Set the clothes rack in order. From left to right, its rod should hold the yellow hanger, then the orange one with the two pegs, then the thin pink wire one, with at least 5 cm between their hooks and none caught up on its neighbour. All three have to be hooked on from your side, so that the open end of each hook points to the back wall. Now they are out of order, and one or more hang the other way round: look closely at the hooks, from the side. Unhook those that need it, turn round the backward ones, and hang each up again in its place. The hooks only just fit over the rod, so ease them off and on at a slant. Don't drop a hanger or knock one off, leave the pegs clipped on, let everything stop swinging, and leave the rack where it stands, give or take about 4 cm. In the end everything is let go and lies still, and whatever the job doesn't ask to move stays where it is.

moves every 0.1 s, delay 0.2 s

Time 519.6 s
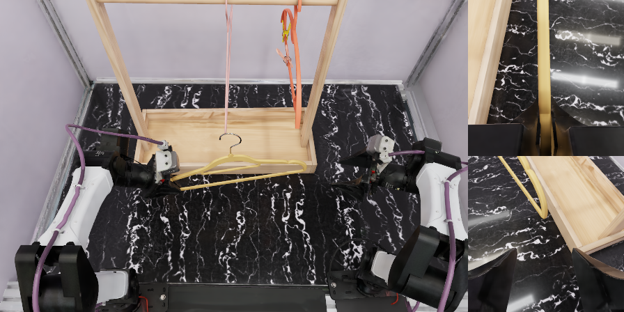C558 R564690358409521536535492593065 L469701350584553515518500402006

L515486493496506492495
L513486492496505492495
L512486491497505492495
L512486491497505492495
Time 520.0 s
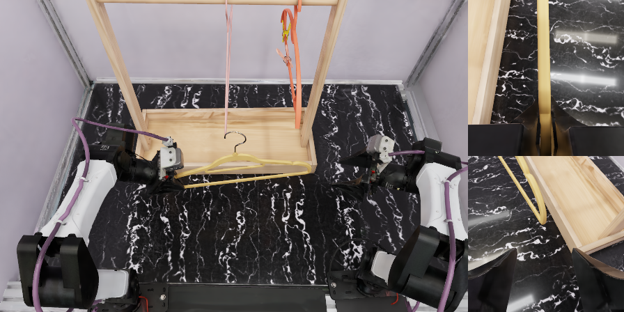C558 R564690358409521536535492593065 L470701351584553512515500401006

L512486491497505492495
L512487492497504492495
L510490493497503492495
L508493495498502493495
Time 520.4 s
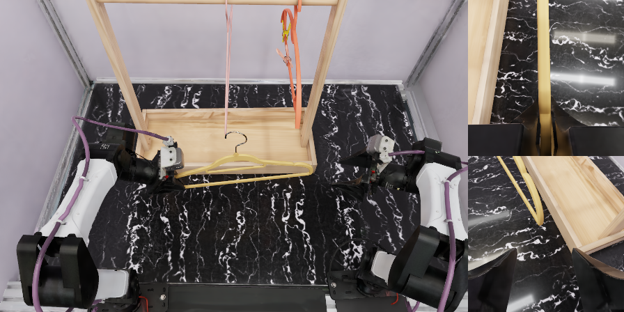C558 R564690358409521536535492593065 L471699350585552510513499401006

L505495497499501495495
L503497499499501497495
hold
hold
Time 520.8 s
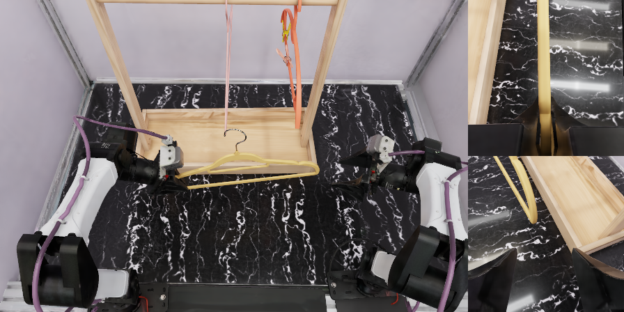C558 R564690358409521536535492593065 L473697349588547508511496401006

hold
hold
hold
R494501502497497500500
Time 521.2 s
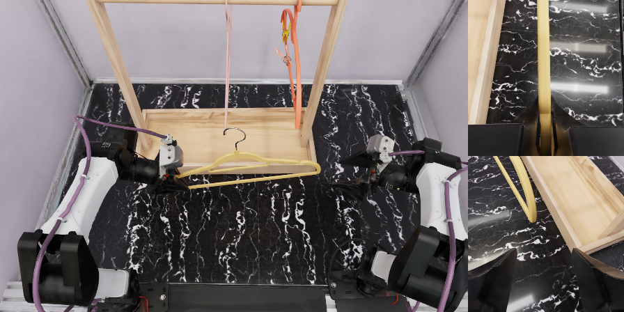C558 R564690358409521536535492593065 L474697349588546507510496401006

R488502504494493501500
R477502504492487502500
R468505503489482503500
R464507500490480502500
R464507497492481501500
R475505496494487501500
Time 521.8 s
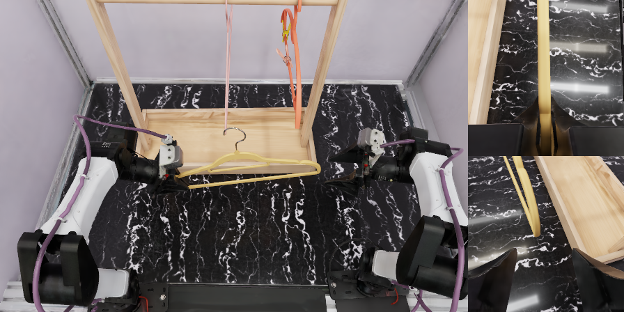C558 R556690359404522519519498598065 L474697349588546507510496401006

R479505496495489500482
R481504497495491500482
R480505497495490500488
R481505496495491500500
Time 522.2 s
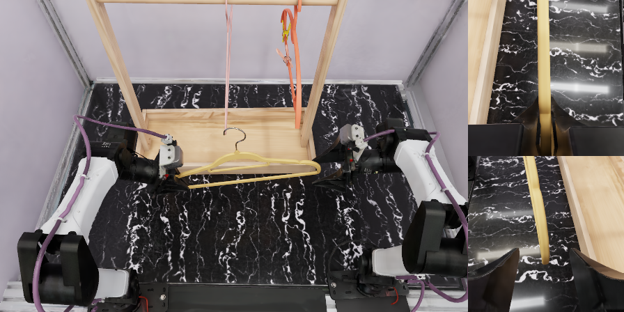C558 R549690358403522505506500600048 L474697349588546507510496401006

R488505499495494500500
R490505499496495500482
R490504498496495500482
R489505497496494500487
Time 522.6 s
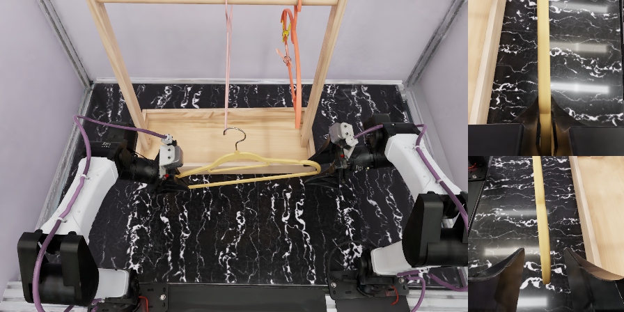C558 R544691357402522498498502600042 L474697349588546507510496401006

R488505497496494500500
R488505497496494500500
R491504496496496500500
R494503497497497500500
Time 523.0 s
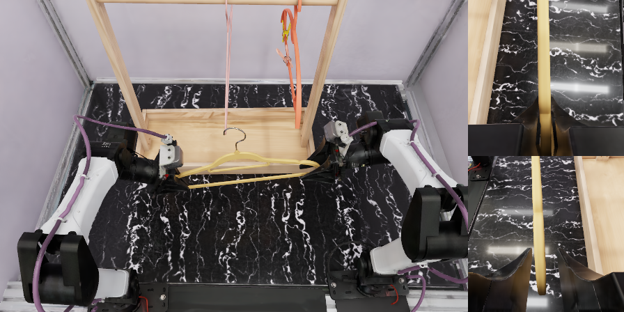C558 R541691357403522492493503600030 L474697349588546507510496401006

R497503498497499500500
R497503498497499500500
R497504498497499500500
R497504498497499500500
R498504498497499500500
R498503498497499500500
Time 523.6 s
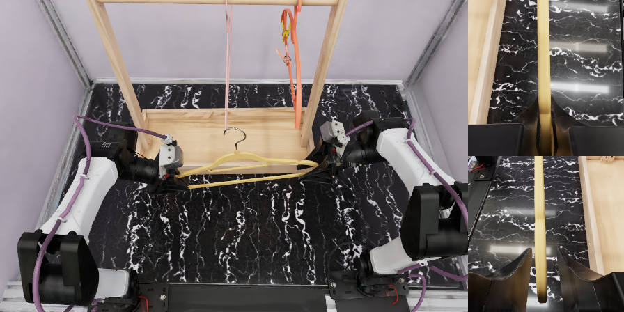C558 R540691357403522491491503600030 L474697349588547507510496401006

R499503499
hold
hold
R500500499500500500470
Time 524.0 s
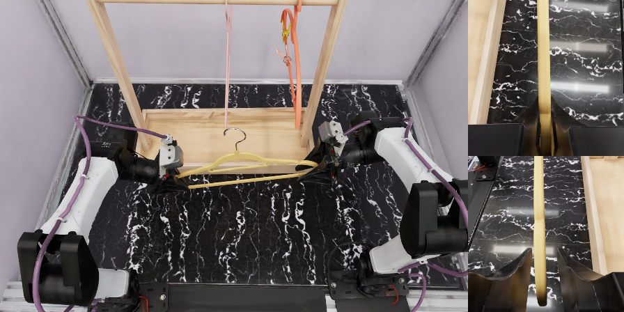C558 R540692357403522489490505599030 L473697349588547507510496401006

R500500499500500500470
R500500499500500500482
R500500500500500500495
R500500500500500500495
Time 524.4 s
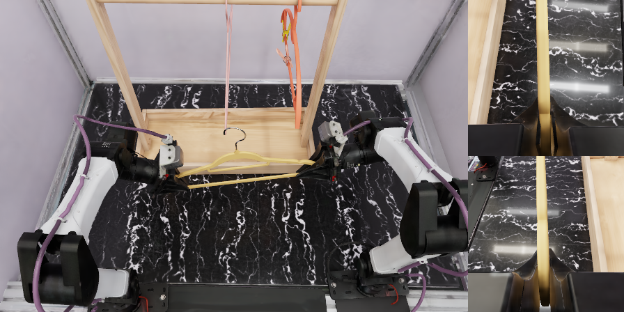C558 R540692357403522489490505599005 L473697349588547508511496401005

R500500500500500500495
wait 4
L500499500500500500520
L500499500500500500520
L500500500500500500518
hold
hold
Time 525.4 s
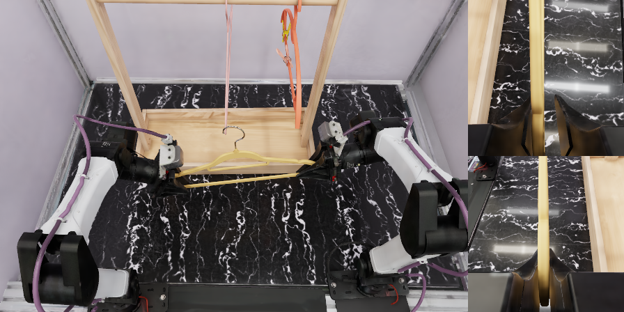C558 R540692357403522489490505599005 L473697349588547508511496401024

hold
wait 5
L490501499501495500521
L479502499501490500521
L466504497502483500533
